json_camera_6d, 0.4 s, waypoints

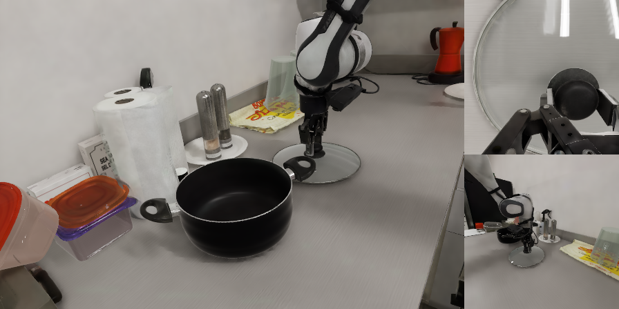R 230 -16 871, 12 89 43, -62 41 -67, 46. Camera 442, -12 -89 -44
{"arm": {"position": [0.230, -0.016, 0.871], "rotation": [0.775, 0.187, -0.603, -0.620, 0.411, -0.668], "gripper": 0.046}}

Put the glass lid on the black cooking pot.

{"arm": {"position": [0.202, -0.113, 0.804], "rotation": [0.774, 0.187, -0.605, -0.620, 0.416, -0.665], "gripper": 0.006}}
